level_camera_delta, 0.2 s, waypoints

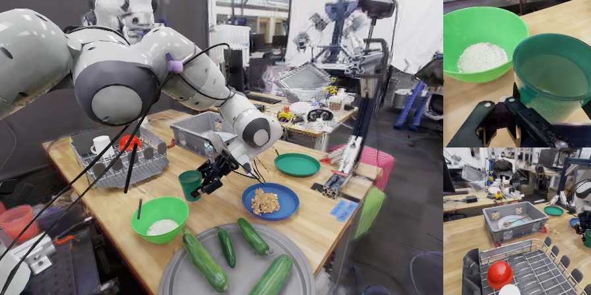R -119 434 613, -83 52 -22, -26 0 97, 65. Camera 502, -2 43 90, 100 5 0

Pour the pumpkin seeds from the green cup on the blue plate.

R581469473501543502461
